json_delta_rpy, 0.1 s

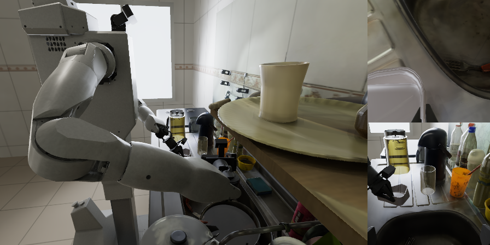R 481 -329 400, 13 99 -9, 99 -13 0, 89. L 391 22 189, 59 -23 -77, -47 -87 -10, 2. Camera 260 -955 784, 13 93 -34, 99 -14 0

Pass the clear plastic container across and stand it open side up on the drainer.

{"right": {"grip": 1.00}, "left": {"position": {"x": 1.6, "y": 1.0, "z": 0.6}, "grip": 0.00}}
